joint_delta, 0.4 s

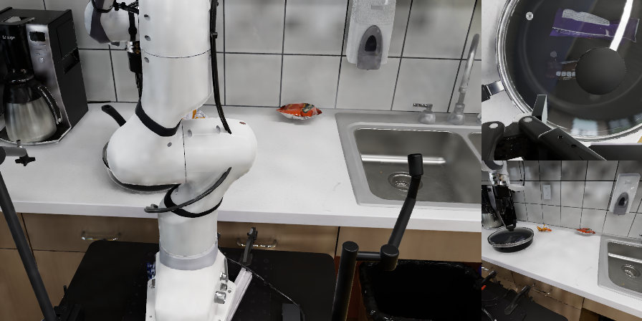R joints 13 -3 9 -135 4 134 -96, 461 190 379, 1 4 -100, -92 -39 -2, 87. Camera -715 -143 950, 85 5 -52, 7 -100 1

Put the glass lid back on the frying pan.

R499485501499480471523501
